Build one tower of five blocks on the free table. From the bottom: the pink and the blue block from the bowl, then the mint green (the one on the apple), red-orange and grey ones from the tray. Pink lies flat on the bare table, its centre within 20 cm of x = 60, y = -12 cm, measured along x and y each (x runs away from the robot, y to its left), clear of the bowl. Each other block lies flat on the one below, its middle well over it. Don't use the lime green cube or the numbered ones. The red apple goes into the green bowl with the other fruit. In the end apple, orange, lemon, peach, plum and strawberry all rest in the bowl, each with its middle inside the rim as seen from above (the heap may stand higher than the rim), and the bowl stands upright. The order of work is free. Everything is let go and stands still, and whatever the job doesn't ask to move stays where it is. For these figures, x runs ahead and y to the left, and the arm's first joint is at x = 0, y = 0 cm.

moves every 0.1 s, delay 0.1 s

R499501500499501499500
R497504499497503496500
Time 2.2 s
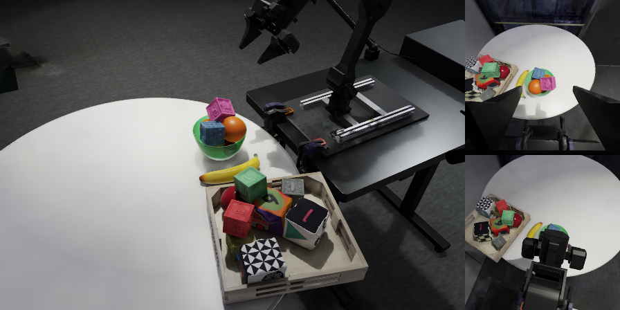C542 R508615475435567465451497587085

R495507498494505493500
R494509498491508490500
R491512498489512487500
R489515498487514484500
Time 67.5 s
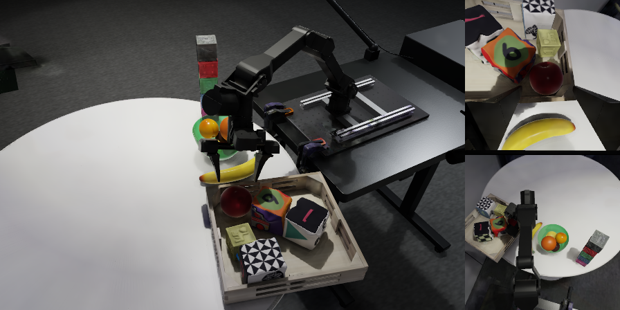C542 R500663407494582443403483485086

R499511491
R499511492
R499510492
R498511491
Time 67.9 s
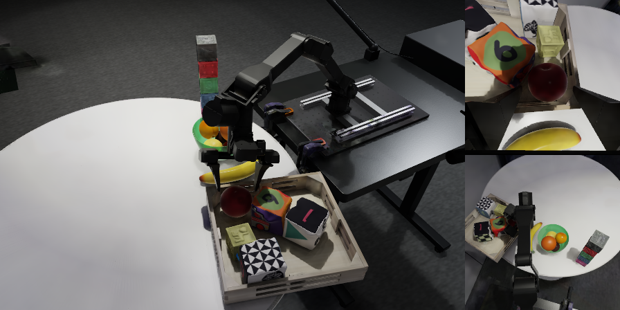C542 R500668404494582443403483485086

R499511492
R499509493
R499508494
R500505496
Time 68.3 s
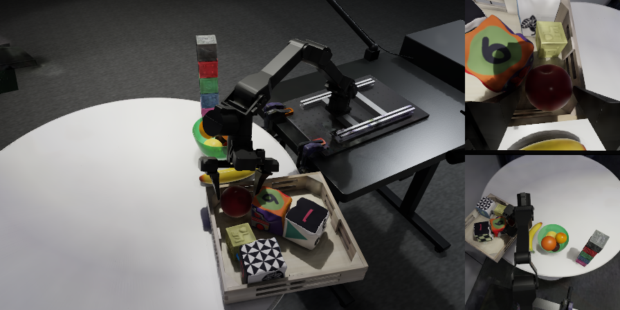C542 R499672401495582443403483485086

R500503498
R500502499500501500495
R499500500500501500495
R500500499500500500492
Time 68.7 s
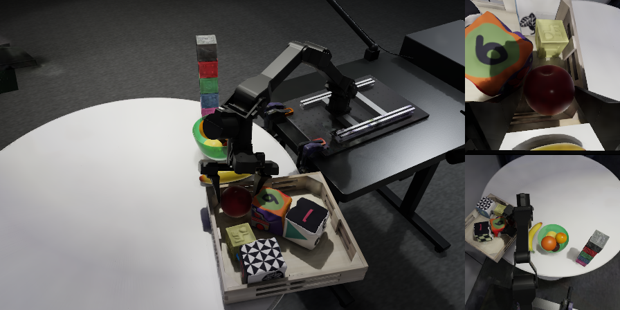C542 R499673401494582443403483485078

R500499500500500501492
R500501500500500500492
R500501500500500500492
R499500500500500500495
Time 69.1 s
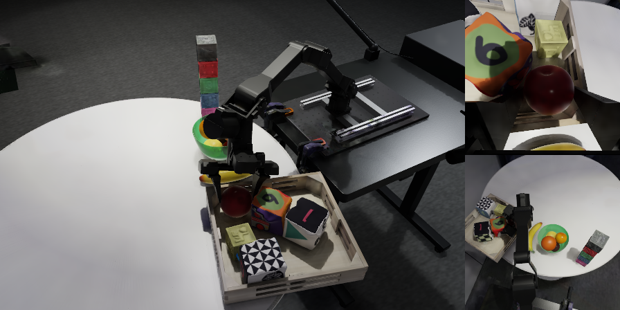C542 R499673401494582443403482485075

R500500500500500500495
R501497500500500500506
R501494500
R501489500
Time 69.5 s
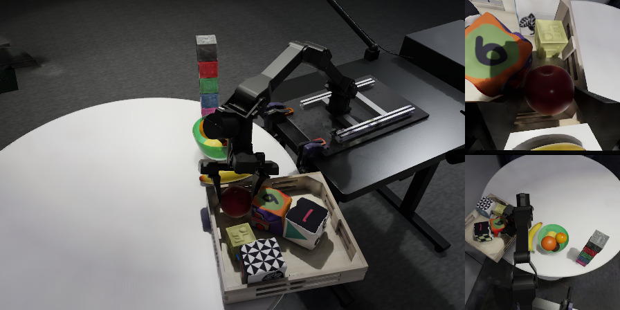C542 R500672401494582443403483485074

R502485500
R503483500
R502489500
R502489500
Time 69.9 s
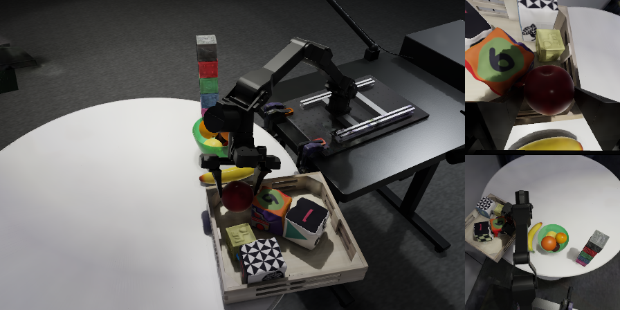C542 R500667401494582443403483485074

R503486500
R504484501
R503486501
R503487502
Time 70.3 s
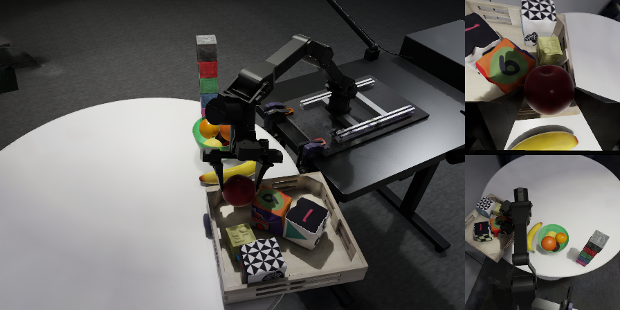C542 R501662401494582443403483485074

R503486502
R503485502
R504486502
R502491501
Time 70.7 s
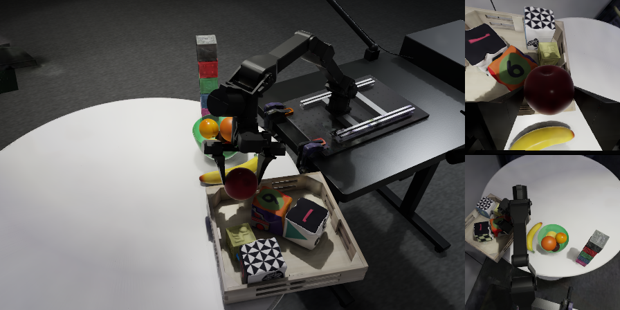C542 R502657402494582443403483485074

R501496500
R499498500
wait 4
R491496513500504499500
R469490549502513495500
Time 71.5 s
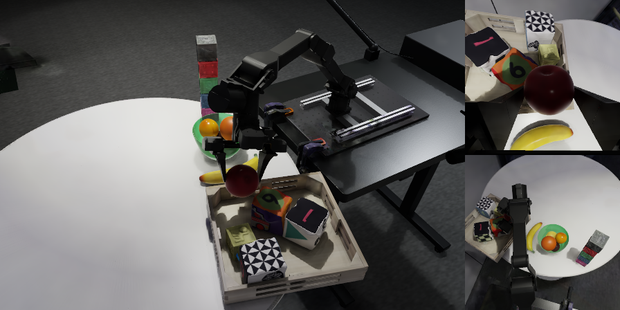C542 R502656402494582443403483486074

R450483590504524491500
R448478615504530489500
R463480609503528490500
R482487573501519493500
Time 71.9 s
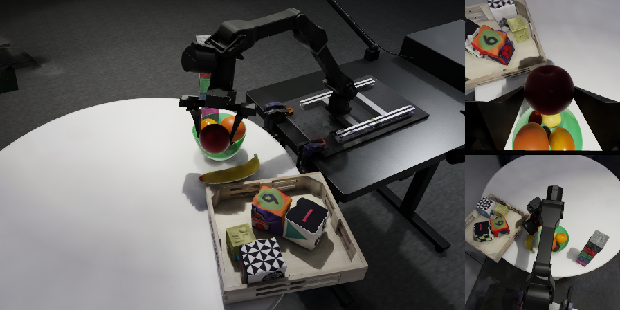C542 R483647443485586452403495522074

R496495530500508496500
R500499505
R501500498
hold
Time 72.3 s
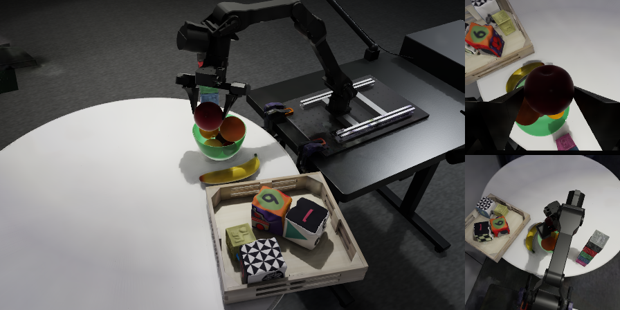C542 R482646450484587453404498529074

hold
hold
R500507500
R500511500
R500510500
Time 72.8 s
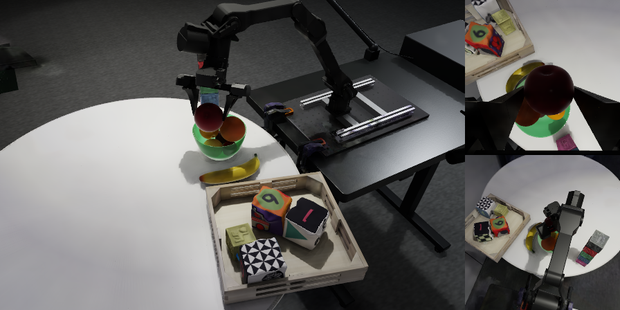C542 R482647450484587453404499529074

R499508500
R499510500
R500509500
R500509500
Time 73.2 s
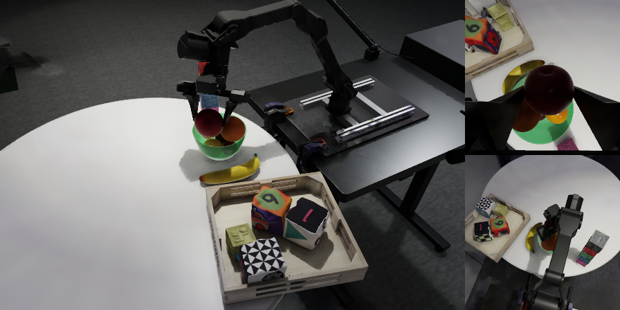C542 R482652450485587453404499529074

R499511500
R499508499
R500506499
R500504500
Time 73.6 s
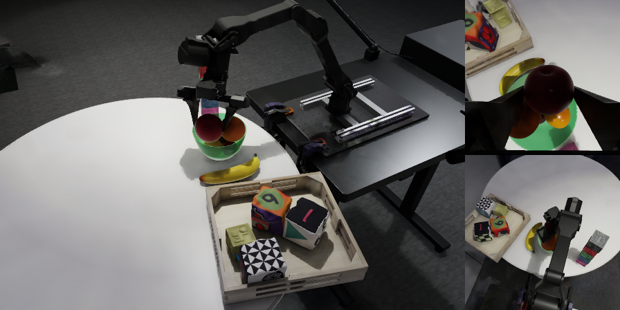C542 R481655450484587453404499529074

R500505500
R500504500
R500502500
R500502500
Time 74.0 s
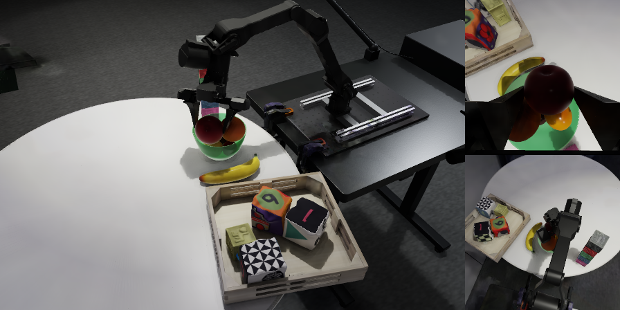C542 R482657450484587453404499529074

R500500500500500500514
R500500500500500500512
R500499500500500500509
hold
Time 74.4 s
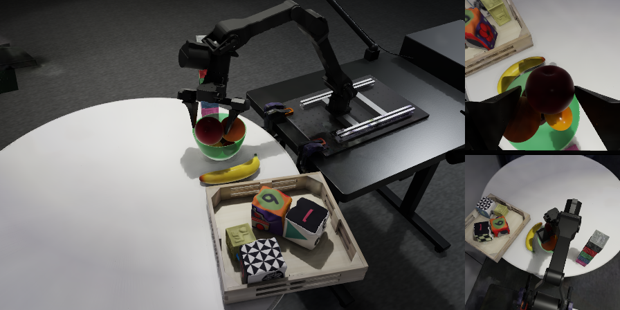C542 R482657450484587453404499529086

hold
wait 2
R501496503
R502492505
R502488506
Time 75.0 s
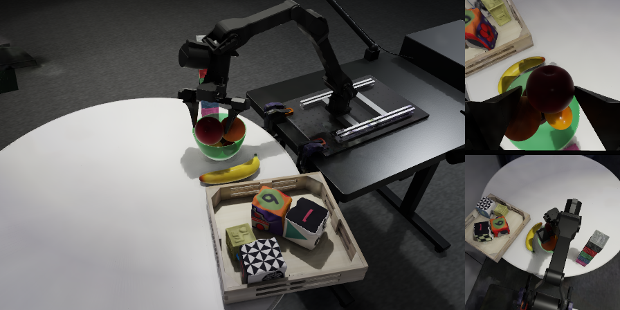C542 R482656451485587453404499530086

R502486507
R502487507
R503488507
R503487508
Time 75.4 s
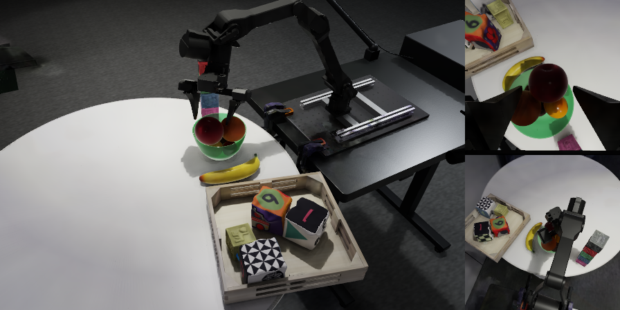C542 R483651454485587453404499530086

R503487508
R502487508
R502487507
R503487507
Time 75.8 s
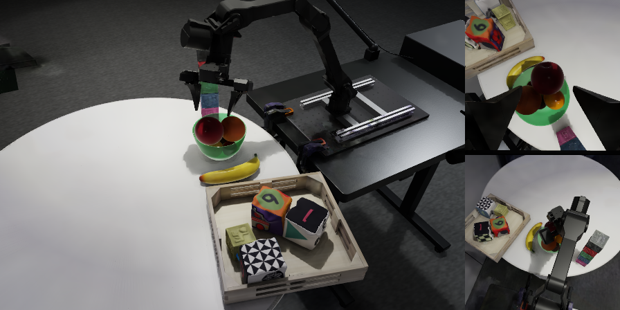C542 R484646456485587453404499530086

R502492504
R501497502
hold
hold
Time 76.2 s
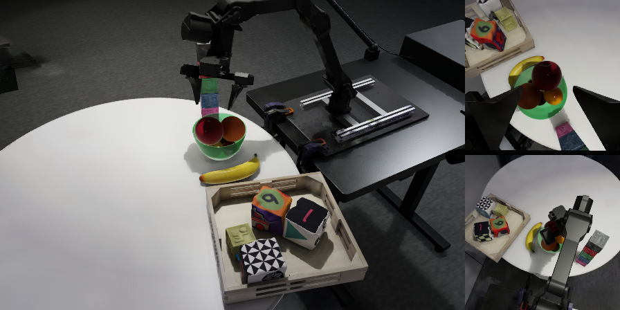C542 R484643458484587453405499530086

hold
hold
hold
hold
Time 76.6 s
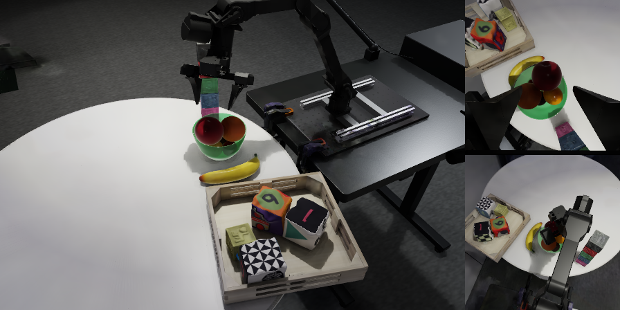C542 R484643458484587453404499530086

hold
hold
hold
hold
